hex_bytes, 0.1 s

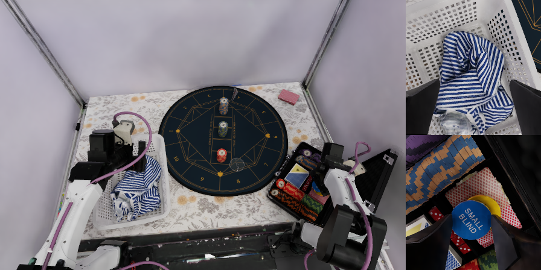R 434 880 334, 50 85 19, 31 3 -95, 49. L -265 745 384, 16 71 69, 98 -3 -19, 88. Camera 930, -2 84 54, 100 2 0

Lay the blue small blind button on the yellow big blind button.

8008008007F5805805948800800800800800800000
